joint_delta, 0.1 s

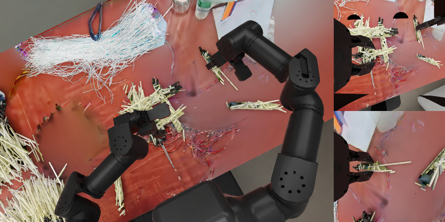R joints -64 -51 79 -61 90 -63 12, 488 -394 21, 18 2 -98, -14 99 0, 32. L joints -42 21 -67 -108 -27 63 -79, 347 -53 91, -6 -32 -95, -99 16 0, 54. Camera 201 -15 1264, 15 -8 -99, -46 -89 0

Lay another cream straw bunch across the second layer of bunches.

R502498499496498501504468 L446568461469531391463508
